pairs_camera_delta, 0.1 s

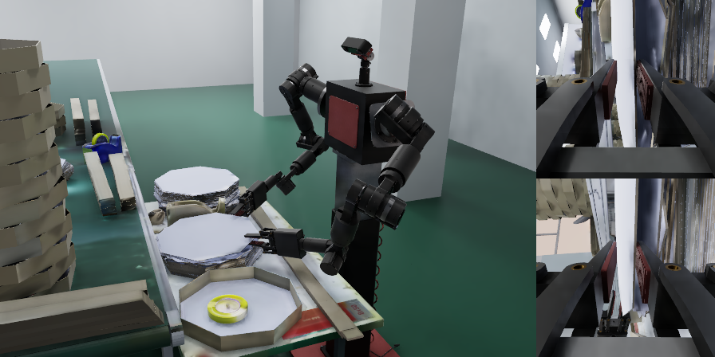R -133 148 1998, -48 44 -75, 10 89 45, 19. L -65 219 1801, -82 -1 58, 17 95 25, 20. Camera 921, 0 -94 -34

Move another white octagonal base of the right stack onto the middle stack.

R: position x=+9 y=-3 z=+11 rotation rx=+3.4 ry=-0.5 rz=+0.1 grip=+1 | L: position x=+11 y=+4 z=-9 rotation rx=-2.6 ry=+1.0 rz=-2.7 grip=+1
